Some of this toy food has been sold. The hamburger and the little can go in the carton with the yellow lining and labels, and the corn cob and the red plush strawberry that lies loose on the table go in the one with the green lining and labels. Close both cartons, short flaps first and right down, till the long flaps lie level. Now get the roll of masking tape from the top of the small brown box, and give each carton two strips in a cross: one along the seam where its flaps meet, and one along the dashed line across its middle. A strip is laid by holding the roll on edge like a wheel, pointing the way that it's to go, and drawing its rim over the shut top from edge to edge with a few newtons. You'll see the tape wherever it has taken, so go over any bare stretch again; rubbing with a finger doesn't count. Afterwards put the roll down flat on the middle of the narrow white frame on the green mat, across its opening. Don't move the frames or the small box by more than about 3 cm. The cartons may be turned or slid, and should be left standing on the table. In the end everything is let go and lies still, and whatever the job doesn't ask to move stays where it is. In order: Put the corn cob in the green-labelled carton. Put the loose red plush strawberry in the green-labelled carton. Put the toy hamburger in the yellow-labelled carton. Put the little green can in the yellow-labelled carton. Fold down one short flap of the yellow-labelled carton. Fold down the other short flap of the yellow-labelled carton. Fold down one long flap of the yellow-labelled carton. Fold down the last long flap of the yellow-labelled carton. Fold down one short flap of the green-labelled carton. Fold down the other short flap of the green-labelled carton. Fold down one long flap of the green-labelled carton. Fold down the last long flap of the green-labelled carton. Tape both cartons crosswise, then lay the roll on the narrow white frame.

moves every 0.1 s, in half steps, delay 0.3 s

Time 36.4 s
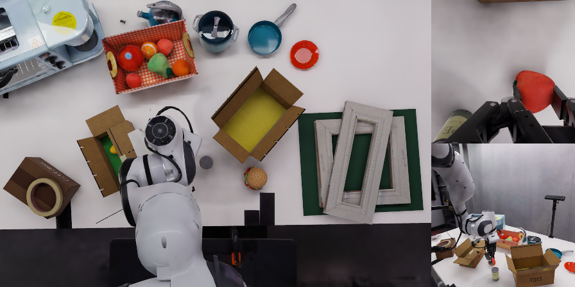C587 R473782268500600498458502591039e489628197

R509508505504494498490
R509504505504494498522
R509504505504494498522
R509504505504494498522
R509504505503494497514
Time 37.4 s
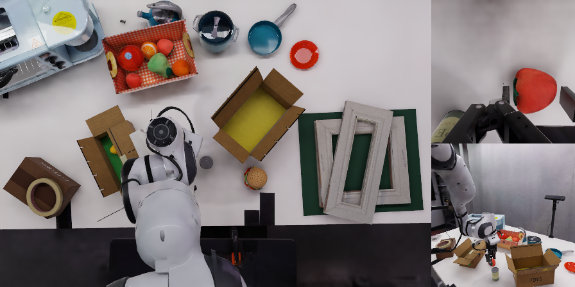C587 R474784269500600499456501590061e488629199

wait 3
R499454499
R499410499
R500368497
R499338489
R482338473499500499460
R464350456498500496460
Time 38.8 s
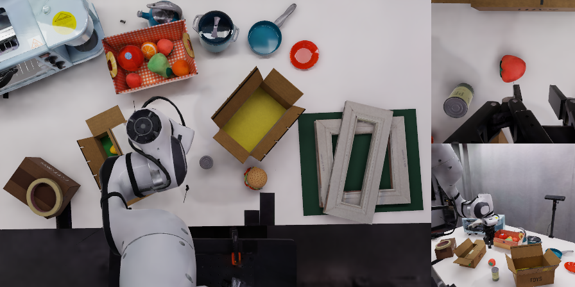C587 R466754270503600503454498589028e488616181

R441504446506506484492
R437502448508506483500
R434502448508504483500
R438502452508504483500
R437504451506504481500
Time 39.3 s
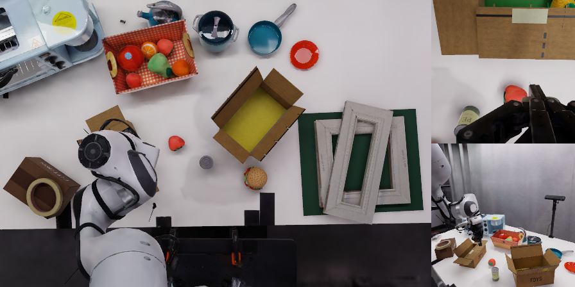C587 R452756261510599505454500589000e483614177

R435506452506506481500
R440508459506506481500
R435510465509506481500
R436512472509504481500
R441512476509504481500
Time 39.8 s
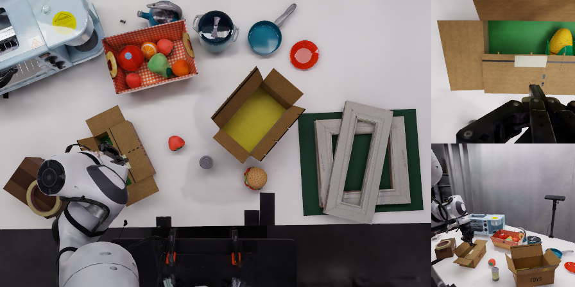C587 R436757251519598510454500589000e477615175

R458510486506504484500
R480520498505506488500
R499528507504506493500
R511534512504506493500
R512532511503504494500
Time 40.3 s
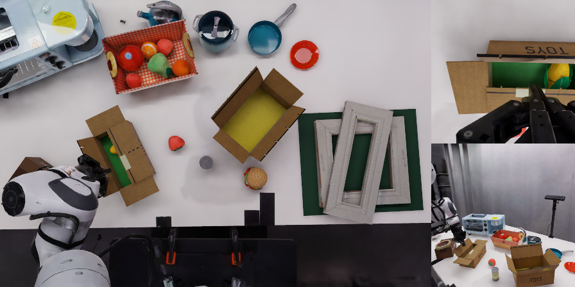C587 R425759245526596513454501589000e471617176

R509526514504504496500
R508522515506504497500
R508520515506504500500
R506520514506504500500
R506522514
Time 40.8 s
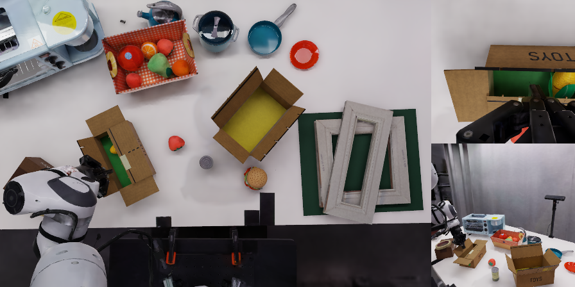C587 R426764245529595512455502589000e469619178

R506518514
R505512513
R503508511
R502504510
R502502510
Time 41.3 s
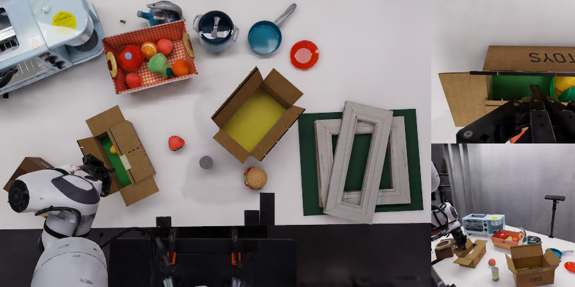C587 R427767246529595512455502589000e468620180

R502502510
R500502508
R502502507
R502502504
hold
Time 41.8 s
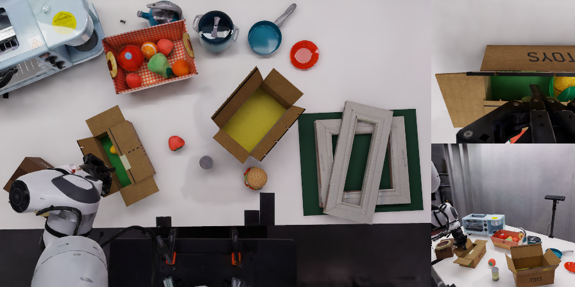C587 R427767246529595514456501590000e468621180

hold
hold
R497500497
R497500497
hold
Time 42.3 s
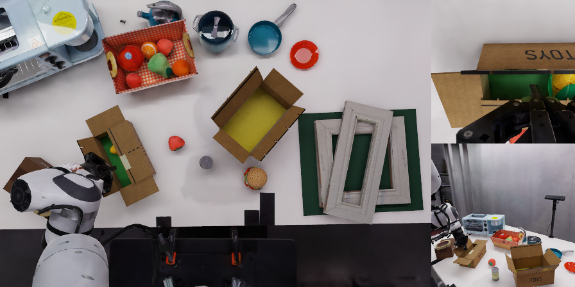C587 R427767247529595514456500590000e468621181

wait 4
R506514503
R510530504
R515542508
R518552510500498500500
R519554512
R519552515
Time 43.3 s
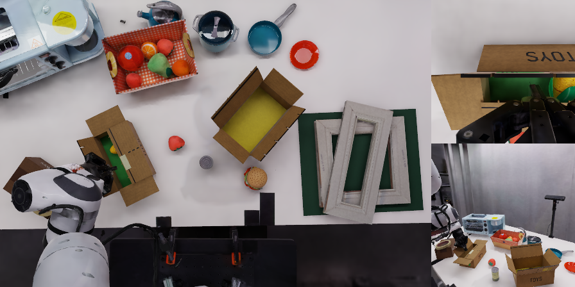C587 R428770247529595514456500590000e467622183

R512536514
R506520511
R506500511
R508486512
R511476512
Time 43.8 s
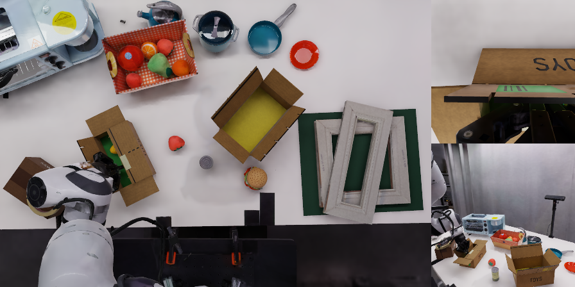C587 R431778248529595513456501590000e466626187

R515466511
R517458508
R517450505
R523444502
R528442496496496499500
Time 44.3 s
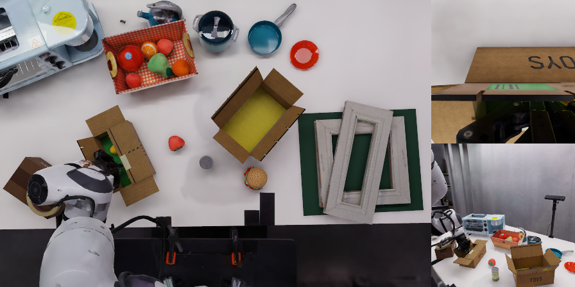C587 R431777250529595514456500590000e466626187

R538440494493496502500
R545438492492498503500
R552440493489498506500
R556444492488498511500
R559448491484498518500
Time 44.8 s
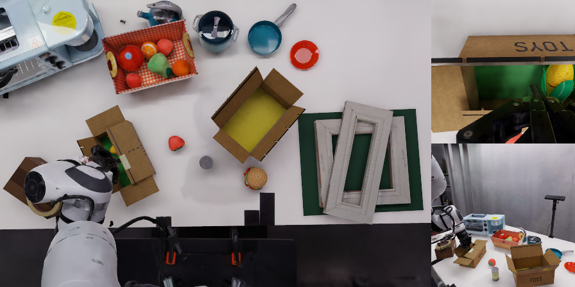C587 R431770254526595516456497590000e470622184

R559452491481498524500
R559460497482496529500
R559468500482496532500
R559480500486496530500
R557488500487496526500
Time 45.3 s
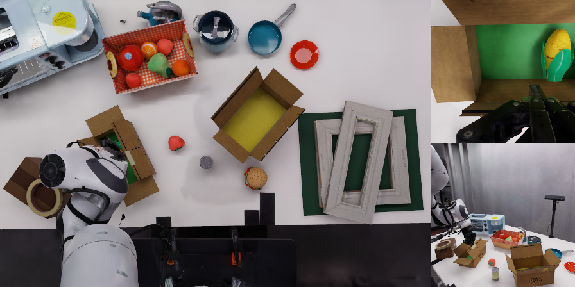C587 R440762257516598507457500590000e478618182

R550496499492494517500
R541498497495494512500
R527466494497496506540
R517434491499496504540
R511402488499496504540
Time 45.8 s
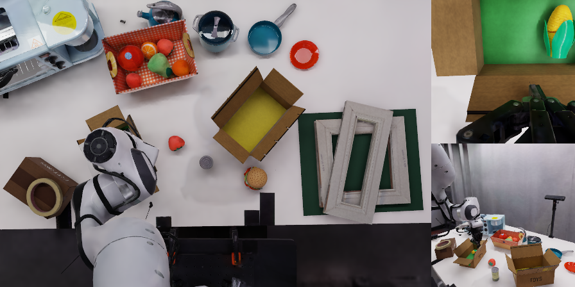C587 R450761261503600500457501590000e484617181

R512382487497496503540
R510404482497496503540
R508436480496496502540
R505468477496496502535
R503490476496496502525
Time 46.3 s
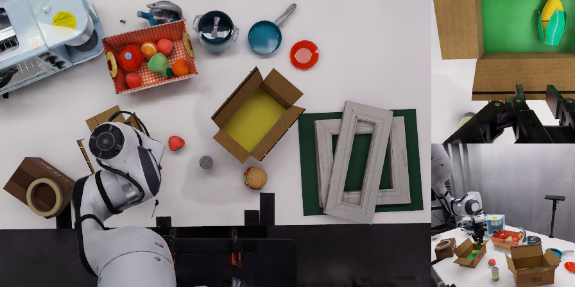C587 R453751263501600501457499590036e487614177

R502496477494496503516
R502496477494496503507
R502494480
R502492486
R504492490
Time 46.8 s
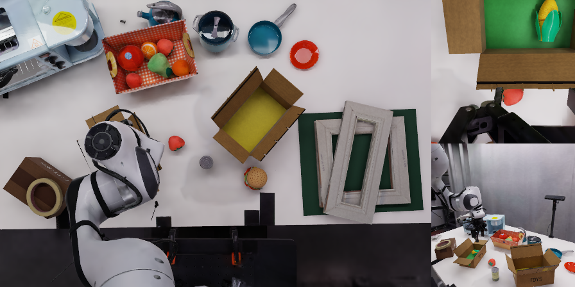C587 R453746262501600501456500590075e487611172

R503494494
R501496499
hold
hold
hold
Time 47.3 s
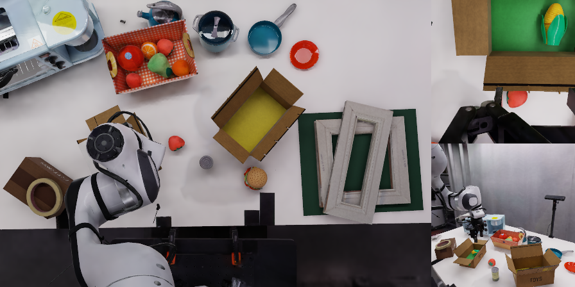C587 R454745260500600500455500589075e488611171

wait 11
R536534519e501512528
R615592545e508530572
R656620555e509542592
R625604546e505538580
R568568526
R506526517
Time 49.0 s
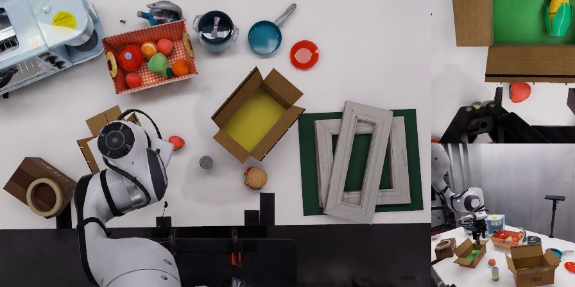C587 R462749263500600499455501589075e488612173

R481500515506496500500
R481490515506498500500
R488492513
R495494509
R502496504
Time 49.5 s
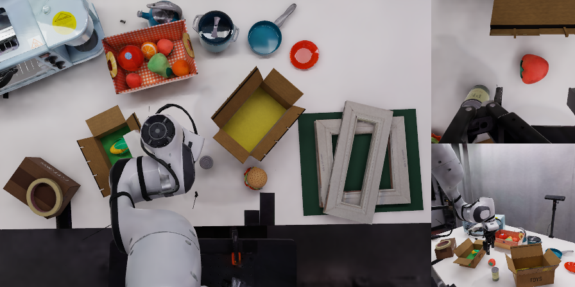C587 R475761266500600498455502589075e489616182

hold
hold
hold
hold
hold
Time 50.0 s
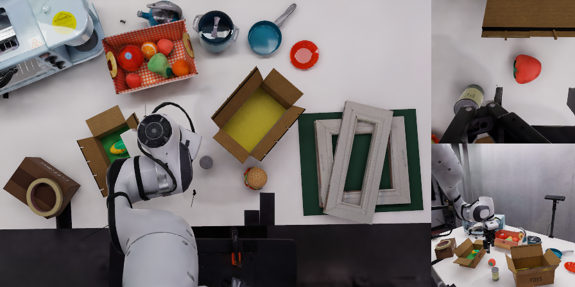C587 R474760267500600500455500589075e489616182

hold
hold
hold
hold
hold
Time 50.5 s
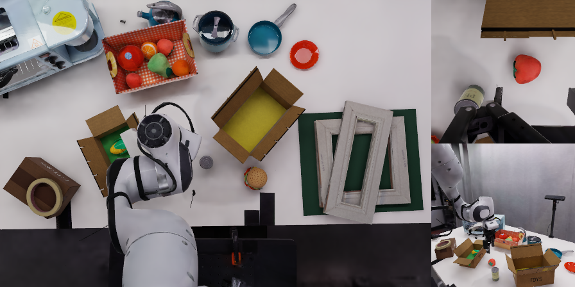C587 R474760267500600500455500590075e489616182

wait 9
R499530501
R497560503
R495588506
R492610509
R492610512
R492602515
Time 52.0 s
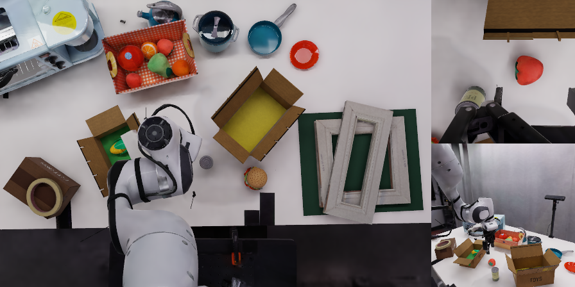C587 R474762266500600500455500590075e488617183

R491586519
R493576523
R493560523
R493548523
R494534522
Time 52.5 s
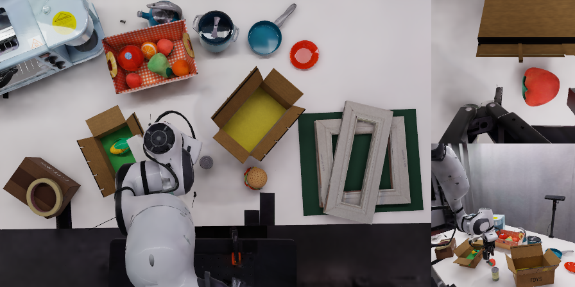C587 R473779265500600500455500589075e486624193

R494524522
R494518519501500501460
R494516519501500501460
R494516516500500500460
R495516514500500500460
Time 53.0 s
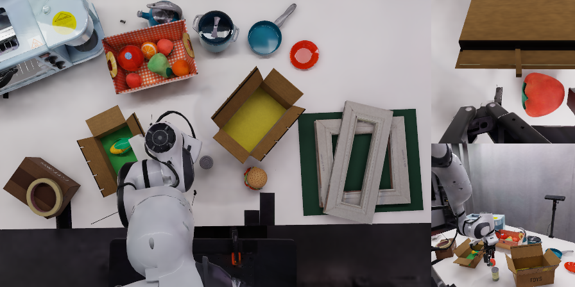C587 R473783266500600500455500589072e486628197

R495516512500500500460
R496516507499500501460
R497512503499500501461
R497508503500500500461
R497508503500500500461
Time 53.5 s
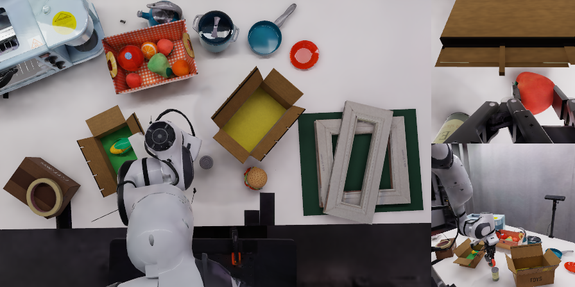C587 R473784267500600500455500589040e486628198

R497508503
R497508503
R497508503
R497508503
R497464503
R497420503
R497376503
R498342496
R498322487
R499318477
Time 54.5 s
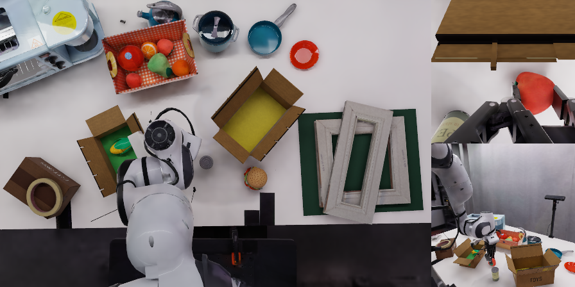C587 R473781269500600501455499590040e486627196

R475332459496500499490
R455348443493500499490
R459396444494498497490
R474438452
R495472461
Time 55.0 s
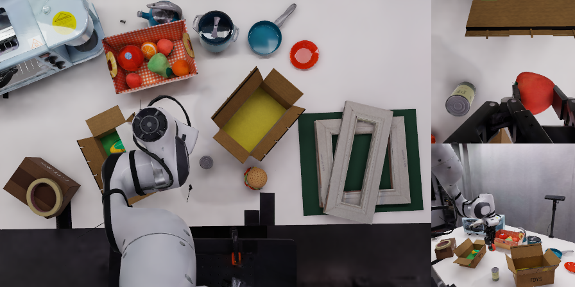C587 R470751271500600501456499590040e488615180

R508490467
R510494471
R509490476
R508488480
R506486484
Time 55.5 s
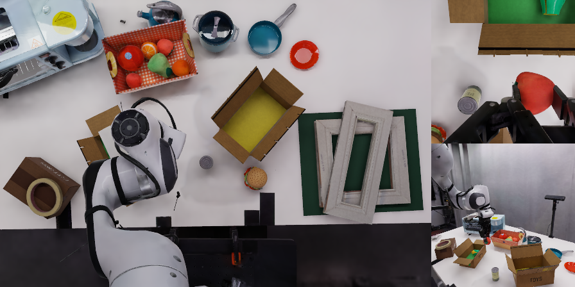C587 R465745267500600500455500589040e489612172

R505490491
R504494496
hold
hold
R497504503
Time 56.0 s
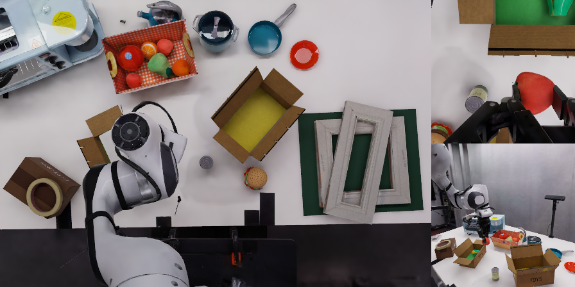C587 R466743265501600499455501589040e489611170

R497504503
R497504503
R497504503
R497504503
R497504503
R499504504
R499504504
R499504504
R499502504
R499500507
R499498507
R499498507
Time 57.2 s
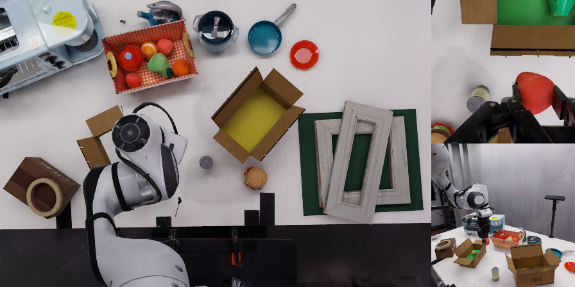C587 R467743264501600499455502589039e489611170

R497498506
R499500504
hold
hold
hold
hold
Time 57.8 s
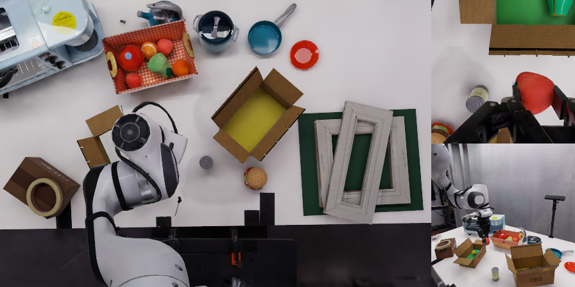C587 R466743265501600499455502589039e489611170

hold
R474498487497500500490
R446496473496500499490
R422496461494502497490
R411494452491502498490
R410492448490502496490
R412490448491502495490
R420504449491502495490
R422520449490502493490
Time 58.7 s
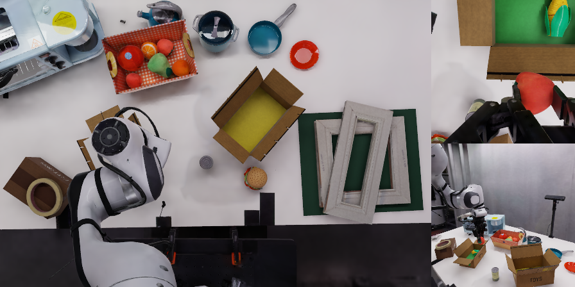C587 R454743260501600497454504589039e487611170

R430530452490502493490
R452556464491502495490
R471576476494502495490
R485590487
R493600493
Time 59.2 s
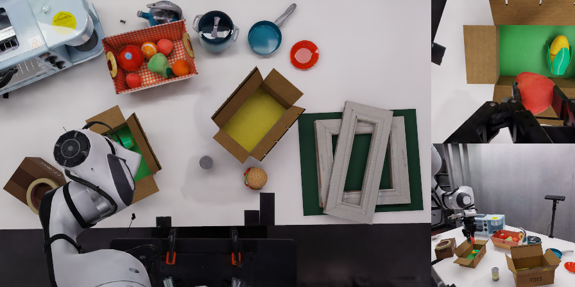C587 R440746252503600493454508589039e483612171

R495604493
R498602493
R501602493
R503600494
R504574498
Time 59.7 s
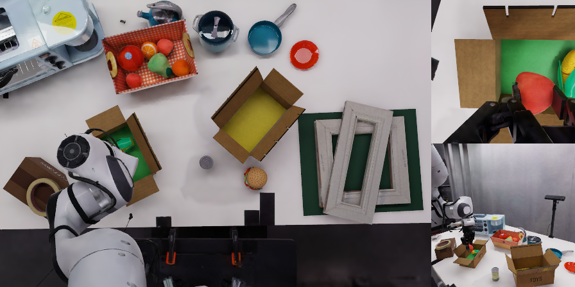C587 R437764249504599490455511589039e479618181

R503554500
R502534504
R502524504
R503522506
R504520504
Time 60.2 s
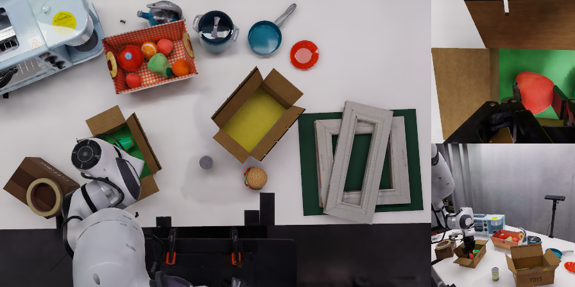C587 R437778247504599490455511589039e475624190

R504518504
R504512504
R504508504
R504504504503502497522
R504504504503502497522
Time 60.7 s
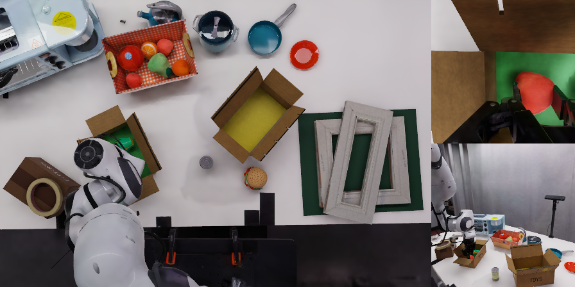C587 R437781248504599490455511589039e474626192

R504504501501502499522
R504502501501500499514
R503500500500500500505
hold
hold
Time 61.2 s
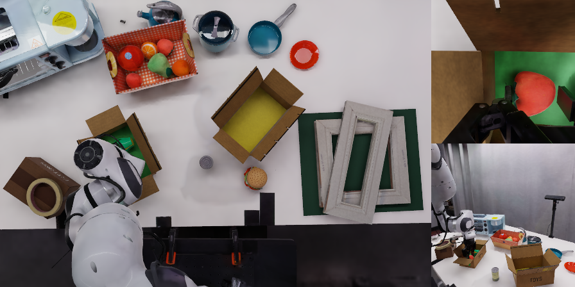C587 R437782248505599491456511589061e473626192

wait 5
R497452500
R497408503
R497380500
R498366496
R499400489
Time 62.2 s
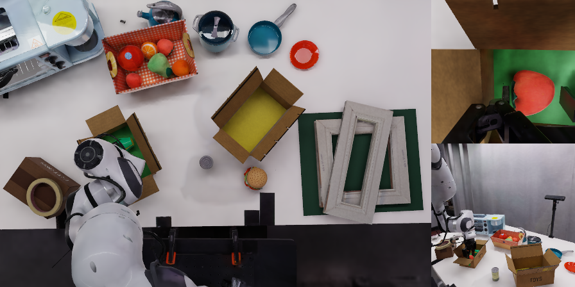C587 R437781249505600491456510589061e474626191

R503440481
R506476478
R509496476493500502500
R509502476493500502500
R506500478493500502500
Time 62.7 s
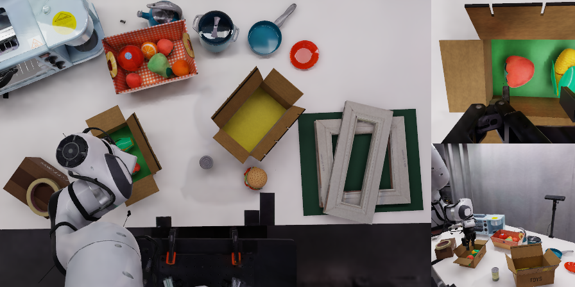C587 R436763252505600493456508589061e477618182

R505498483
R502494489
R501494493
R500494497
R500494500
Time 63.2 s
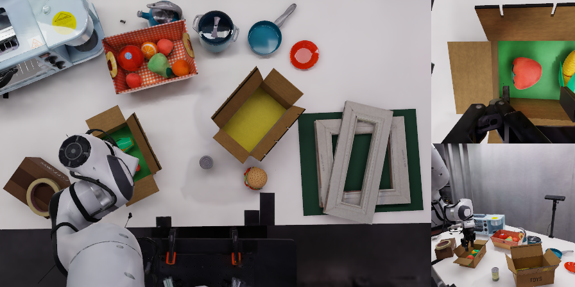C587 R437764249505599491457511589061e478618181

hold
hold
hold
hold
hold
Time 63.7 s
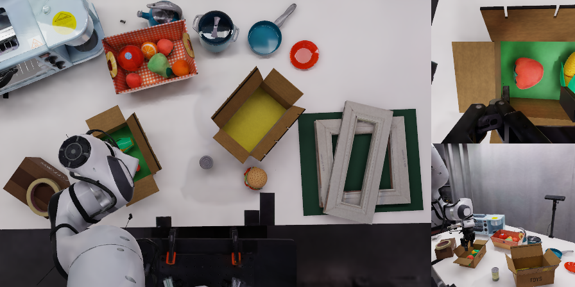C587 R437762249505599490456511589061e478617180

R508460500501484501527
R517418499504470501527
R544406496504460501524
R566408493504456501515
R559440489504468501506
R569470484504468501500
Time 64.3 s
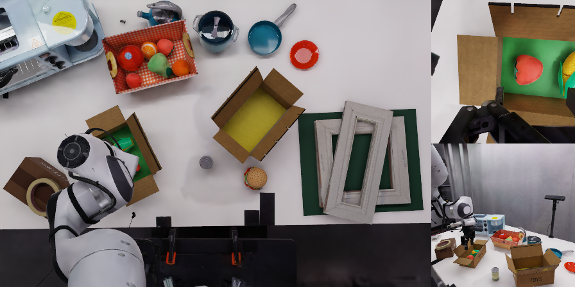C587 R439756249505599491446510584083e480615177

R577492484501466501500
R574502486501466501500
R583504495504468501500
R588502499507468504500
R593502498507466504500
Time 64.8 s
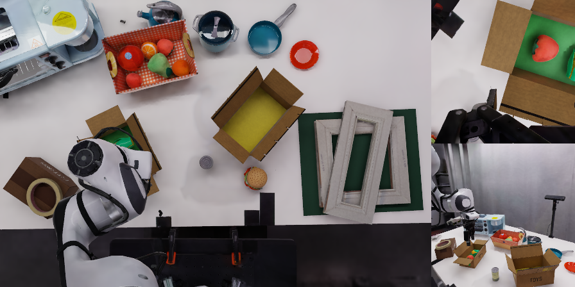C587 R452748247506600492429510569088e486610166

R598502497509466502500
R598500497509466502500
R598500497509466502500
R599500498509464502500
R600500499509464502500
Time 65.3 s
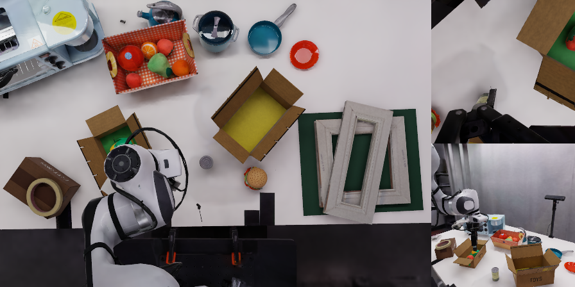C587 R469749245505600494416508554088e490608162

R600500499507464501500
R599500501507464501500
R599500501508464500500
R599502501508464500500
R602502501508464500500
